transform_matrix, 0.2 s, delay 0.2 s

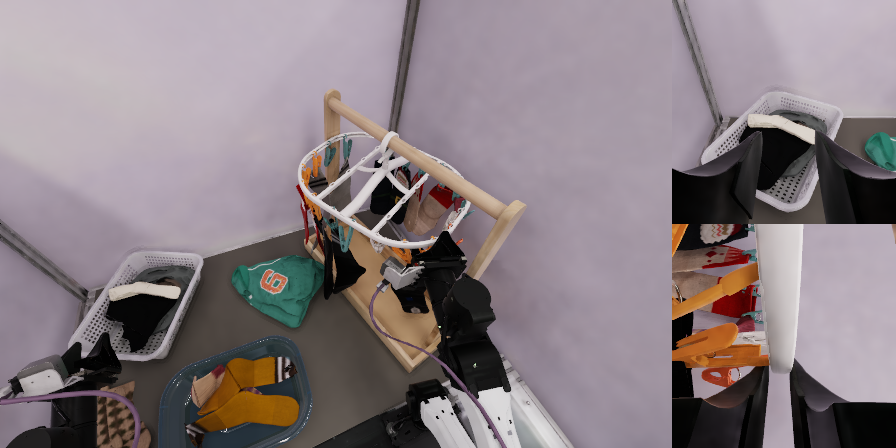R 228 -403 431, 95 -29 6, -7 -1 100, 14. L 319 315 348, 98 1 20, 1 -100 0, 42. Camera -59 -41 916, 63 -26 -73, -38 -92 0
right matrix: 0.292 -0.070 0.954 0.228 0.956 -0.013 -0.293 -0.403 0.033 0.997 0.063 0.431; gripper: 0.014
left matrix: -0.195 0.011 0.981 0.319 -0.004 -1.000 0.010 0.315 0.981 -0.002 0.195 0.348; gripper: 0.042

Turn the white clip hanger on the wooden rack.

right matrix: 0.336 -0.060 0.940 0.224 0.941 -0.008 -0.337 -0.368 0.028 0.998 0.054 0.433; gripper: 0.011
left gripper: 0.041
